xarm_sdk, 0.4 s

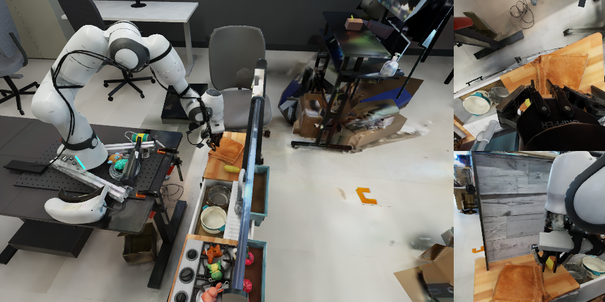R 516 291 99, -1 1 -100, 35 94 1, 36. Camera 758 -649 1014, -13 70 -70, 98 18 0
arm.set_servo_cartesian([516.4, 290.8, 99.1, 179.6, -0.7, 159.4])
arm.set_gripper_position(347)

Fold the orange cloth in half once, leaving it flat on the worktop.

arm.set_servo_cartesian([527.9, 295.4, 93.4, 179.6, 0.0, 158.3])
arm.set_gripper_position(351)
